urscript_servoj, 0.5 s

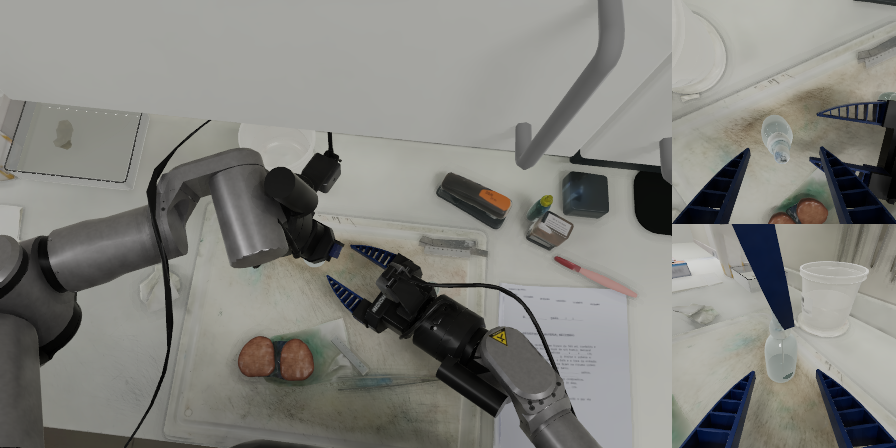R joints -14 -37 41 -87 51 -21 -15, 380 -13 70, 49 82 -29, 86 -51 -1, 60. L joints -62 41 -56 -99 62 80 46, 403 43 127, 17 -22 -96, -37 -92 15, 70. Camera 161 -22 986, 30 3 -95, 12 -99 0
servoj([-0.2426, -0.6542, 0.7090, -1.5227, 0.8899, -0.3709, -0.2632]) # right
rq_move(104) # right
servoj([-1.0762, 0.7144, -0.9729, -1.7281, 1.0793, 1.3885, 0.8087]) # left
rq_move(81) # left

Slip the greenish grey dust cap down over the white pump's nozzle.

servoj([-0.1596, -0.7390, 0.7037, -1.6415, 0.8888, -0.2926, -0.2283]) # right
rq_move(150) # right
servoj([-0.9218, 0.8637, -0.9461, -1.9298, 0.9735, 1.1936, 0.8583]) # left
